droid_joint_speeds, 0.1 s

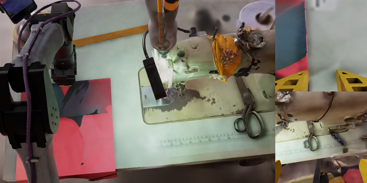R joints -13 77 97 -83 -5 -10, 274 -277 298, 45 -1 -89, -2 -100 -1, 93. L joints 3 131 102 -63 -12 -94, 427 287 13, -4 20 -98, 99 13 -2, 29. Camera 5 4 863, 40 7 -91, 3 -100 -7

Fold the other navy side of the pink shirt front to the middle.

[0.00, 0.00, 0.00, 0.00, 0.00, 0.00, 0.00, 0.00, 0.00, 0.00, 0.00, 0.00, 0.00, 0.70]
